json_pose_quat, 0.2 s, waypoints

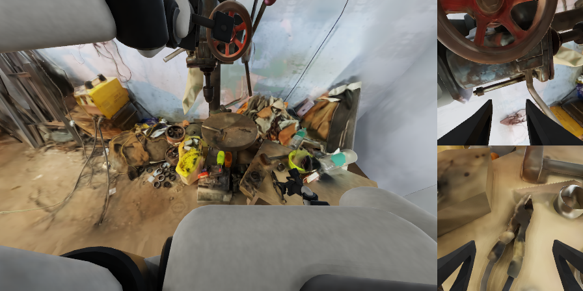R 426 -321 76, 74 30 -59, 39 -92 2, 78. L 520 135 739, 97 -7 -22, -20 21 -96, 34. Base. Camera 64 61 756, 69 1 -72, 1 -100 0
{"right": {"position": [0.426, -0.321, 0.076], "rotation": [0.081, -0.874, -0.184, -0.443], "gripper": 0.078}, "left": {"position": [0.520, 0.135, 0.739], "rotation": [0.468, -0.473, 0.623, -0.412], "gripper": 0.034}, "base": [0.000, 0.000, 0.000]}

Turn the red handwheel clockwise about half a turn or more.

{"right": {"position": [0.425, -0.321, 0.076], "rotation": [0.083, -0.873, -0.183, -0.443], "gripper": 0.079}, "left": {"position": [0.522, 0.118, 0.708], "rotation": [0.508, -0.431, 0.634, -0.393], "gripper": 0.033}}
